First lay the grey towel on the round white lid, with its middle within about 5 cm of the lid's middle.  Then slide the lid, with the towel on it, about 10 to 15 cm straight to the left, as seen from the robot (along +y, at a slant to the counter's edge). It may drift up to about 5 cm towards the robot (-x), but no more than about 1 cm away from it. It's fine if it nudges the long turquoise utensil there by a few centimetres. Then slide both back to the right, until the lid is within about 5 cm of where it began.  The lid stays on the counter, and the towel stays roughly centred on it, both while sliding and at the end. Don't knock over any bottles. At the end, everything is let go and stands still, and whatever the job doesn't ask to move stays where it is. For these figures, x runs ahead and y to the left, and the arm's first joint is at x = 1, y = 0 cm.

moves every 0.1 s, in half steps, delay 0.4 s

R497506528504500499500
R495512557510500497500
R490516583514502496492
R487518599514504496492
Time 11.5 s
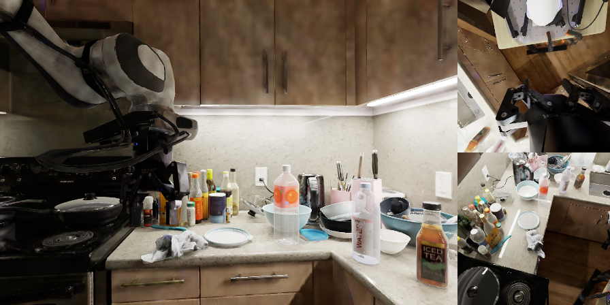C500 R465540350508596472414521547088e420436263

R485520605513504498494
R486514584509504499500
R488516585511506499492
R486516590513506500492
R486516601515506499491
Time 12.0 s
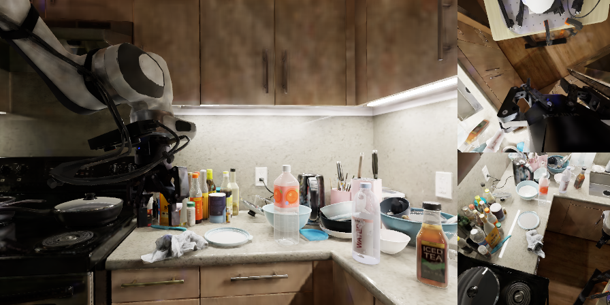C500 R465542362511597480414520547080e422435268

R487514580511506499500
R486514584513506500491
R488516589513504498491
R489516600516504497492
R489514581512504496500
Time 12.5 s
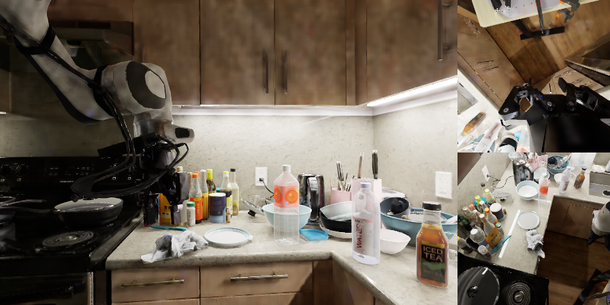C500 R463545377513598488415517550072e425434277

R492516584514504496492
R495516587515504494492
R496518598517504493492
R498516580513504494500
R496516583513504494492
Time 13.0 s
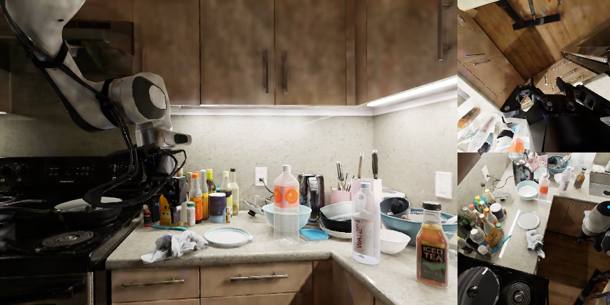C500 R461548391513599497416513552063e428435286

R496518590515504493492
R495518600518504491493
R495516581513504494500
R495518583513504494491
R496518590515504494491
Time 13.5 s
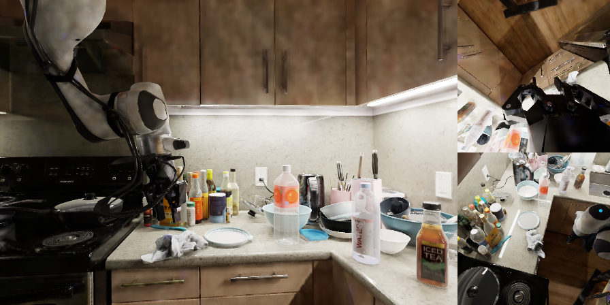C500 R460550406516598507417509554046e432436294

R494518602517504493492
R495516583514502496500
R494520585512502496492
R496520590514502496492
R494522602515504494492
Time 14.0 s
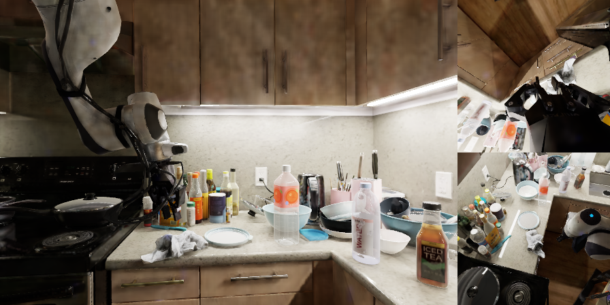C500 R458553421520597517418507556037e435438303

R496520583512504496500
R498524586512504496493
R500528591513504494493
R501530600515504494495
R501526583510504495500
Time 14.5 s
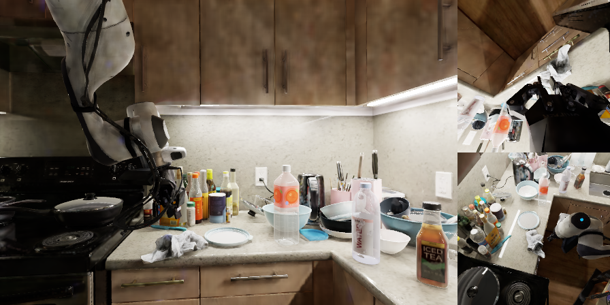C500 R456556435521594525418503557029e438443313

R501534583510502495500
R503536582508502494500
R504536580508502494500
R502536573508502496500
R504528561506502496500
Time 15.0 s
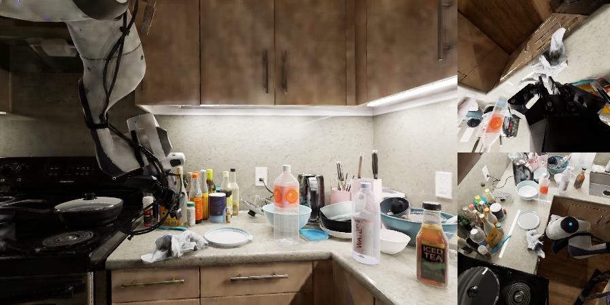C500 R455560449523592531418501558022e440449323

R506526551505502498500
R506522542
R507520534
R507520530
R505518527
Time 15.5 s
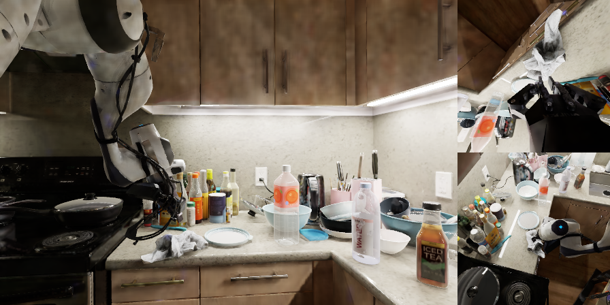C500 R454566459524591534419499558022e441455332

R506518525
R506516525
R507514522
R507510517
R508508513
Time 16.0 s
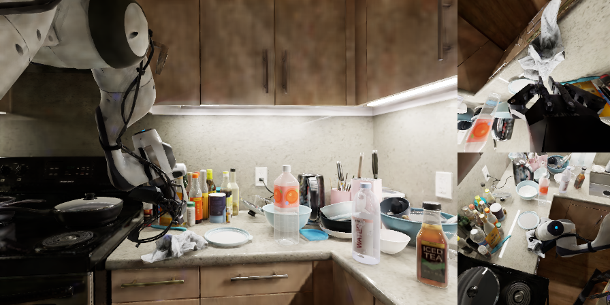C500 R454569463523591535419499558022e442459335

R507504509
R507504509
R508502507
R508504507
R507504505
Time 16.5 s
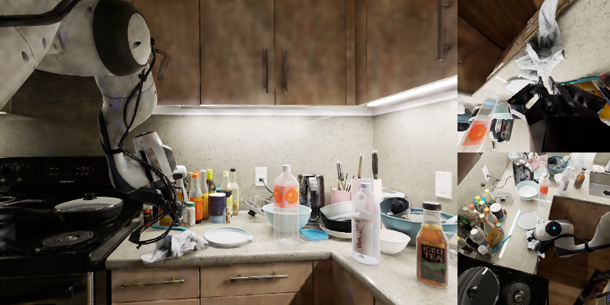C500 R453571465523591535418498558022e442461337

R503504503
hold
hold
hold
hold
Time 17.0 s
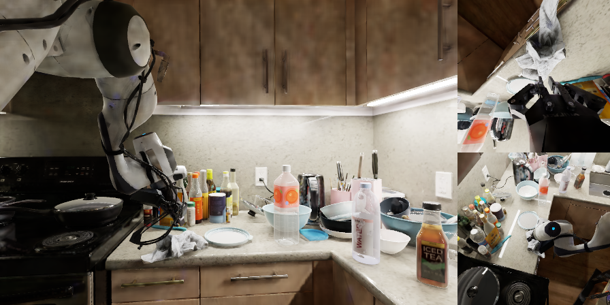C500 R454571466525590536419499559022e441461338

hold
R501504498
R503510499
R503514499
R500518500
R499520502
R499518504
R499518504
R501518504
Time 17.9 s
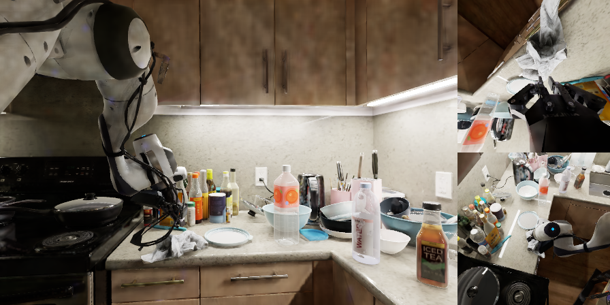C500 R455573465525590535419500559022e441462338

R501516504
R501516504
R501518504
R499516504
R499518504
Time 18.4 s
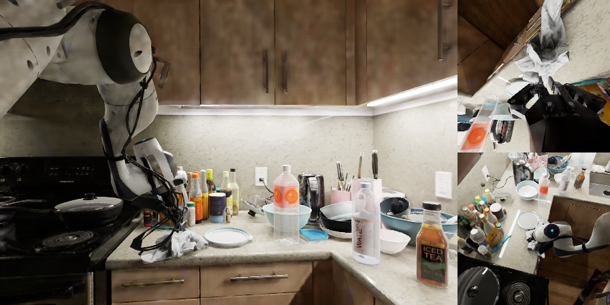C500 R455576465526590535419500559022e441464340

R499518504
R501516504
R501516504
R499518504
R499516504
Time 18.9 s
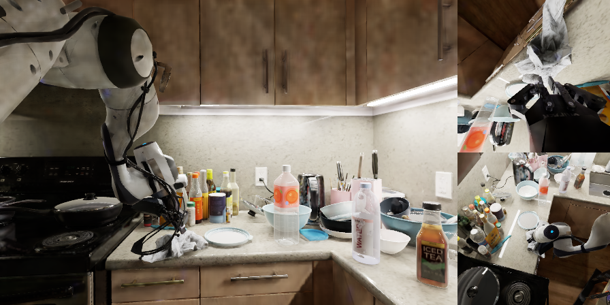C500 R455579465526590535419500559022e442465341

R499518504
R497522501
R497524501
R498530499
R500500500
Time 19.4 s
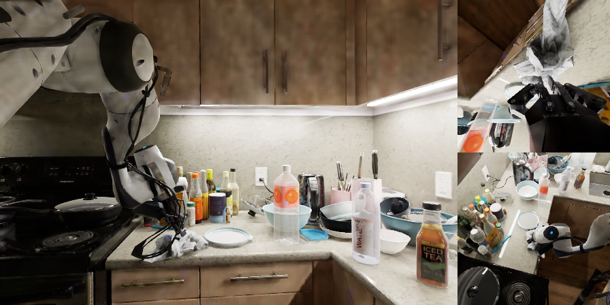C500 R455581466526590535419500559022e441466342

hold
hold
hold
R501502498500500500478
R501502498500500500478
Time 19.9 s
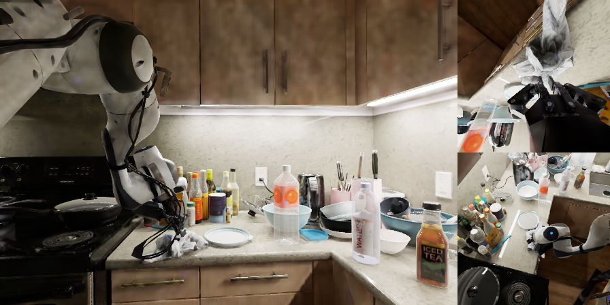C500 R455581466526590536419500559022e441467342

R501502498500500500481
R499502497500500500491
R499502497500500500491
R498502499500500500491
hold
hold
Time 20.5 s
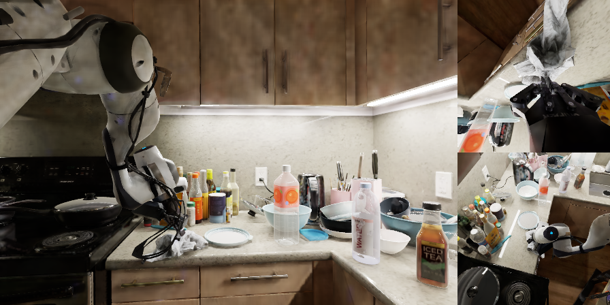C500 R456581466526590536419500559010e441467342

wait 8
R498472499500494500491
R498444499502488501491
R500400500503480499491
R501362496503472499491
R515340494503468499491
R529334489503464499491
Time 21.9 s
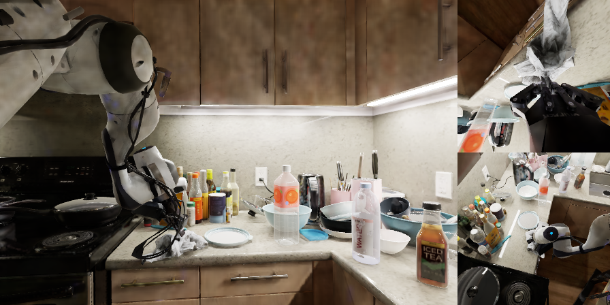C500 R455580467526589537418500558010e442465341

R552368490501466498491
R568406494499470497491
R576436501497472497491
R552464501496478499491
R554478515496480499491
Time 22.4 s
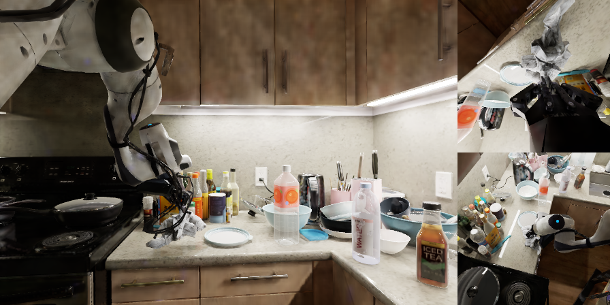C500 R458555472519587546409498542010e445459335

R559488525498478499491
R572494536499476502491
R562496534499482502491
R568498536499484502491
R563496537499484502491
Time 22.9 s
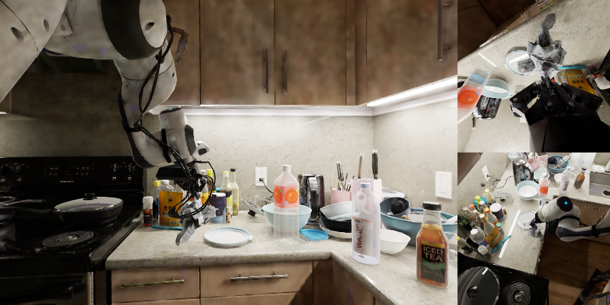C500 R471548472516586548405500531010e452458331

R559494537501484503491
R557492537501486503491
R547492529501488504491
R538492526499490504491
R530490523499492504491
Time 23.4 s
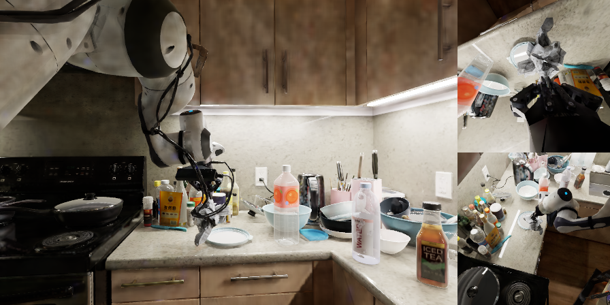C500 R484549477512586550402501521010e459463334

R527488520499494504491
R524488517499494504491
R524488515501494504491
R523488512501494504491
R525488513499494504491
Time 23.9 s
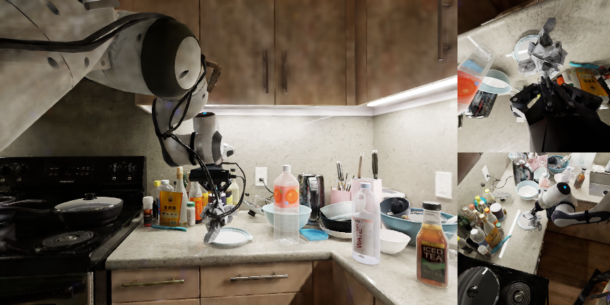C500 R490550481510586550402501519010e463468336

R522488510499494504491
R514488507
R509488505
R507488505
R506488502
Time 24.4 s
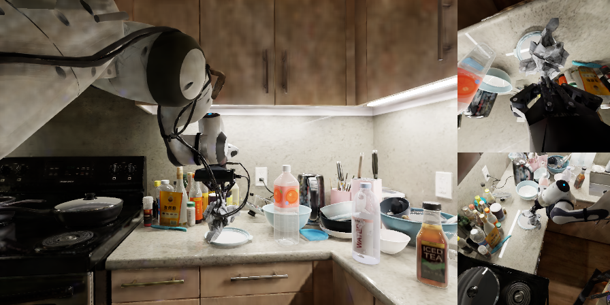C500 R493550482510586550402501517010e464470337

R506486502
R506488500
R506492500
hold
hold
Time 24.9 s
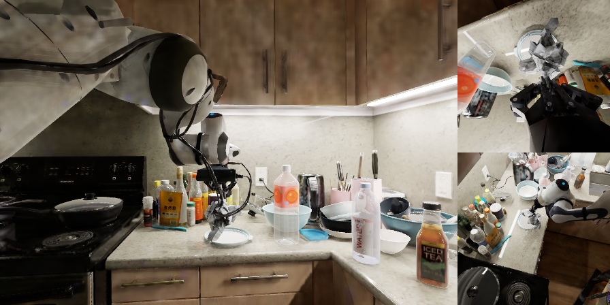C500 R494550483508586551401500516010e465472337

R497502501
hold
hold
hold
hold
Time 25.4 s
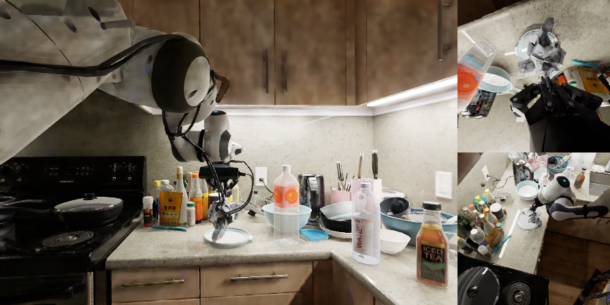C500 R495549483507586550401499515010e466472337

hold
hold
hold
hold
hold
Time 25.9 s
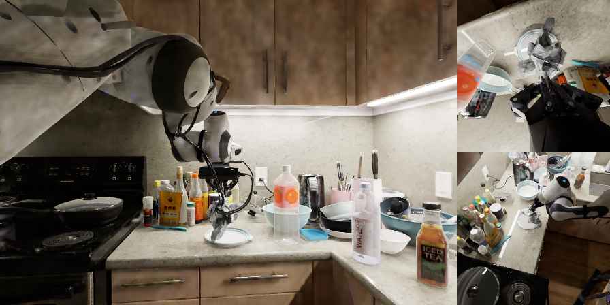C500 R495549483507586551401499515010e466472337

hold
hold
hold
hold
R507524511
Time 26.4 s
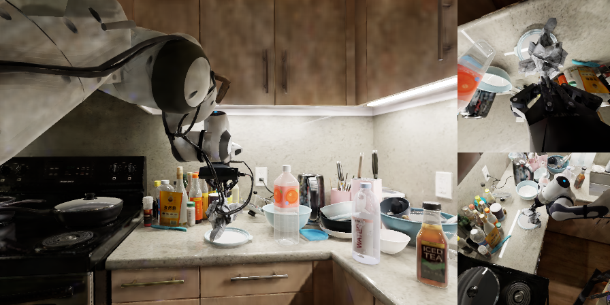C500 R495549483507586551401499515010e466472337

R515546524503502499491
R523570538
R527586550
R525574549507500498491
R527570552508500496491
